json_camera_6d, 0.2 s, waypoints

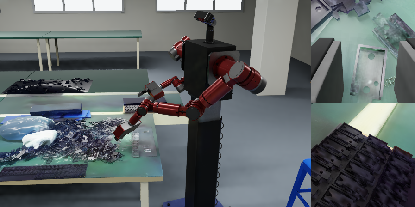R -97 -42 2332, -85 50 -17, -46 -55 69, 78. L -211 195 1868, -52 58 63, 60 -27 75, 25. Camera 855, 0 -94 -34
{"right": {"position": [-0.097, -0.042, 2.332], "rotation": [-0.249, -0.671, -0.699, -0.463, -0.551, 0.694], "gripper": 0.078}, "left": {"position": [-0.211, 0.195, 1.868], "rotation": [-0.608, -0.766, 0.209, 0.601, -0.272, 0.752], "gripper": 0.025}}

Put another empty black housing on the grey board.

{"right": {"position": [-0.097, -0.042, 2.332], "rotation": [-0.249, -0.671, -0.699, -0.463, -0.551, 0.694], "gripper": 0.078}, "left": {"position": [-0.216, 0.202, 1.875], "rotation": [-0.608, -0.766, 0.210, 0.601, -0.272, 0.751], "gripper": 0.026}}
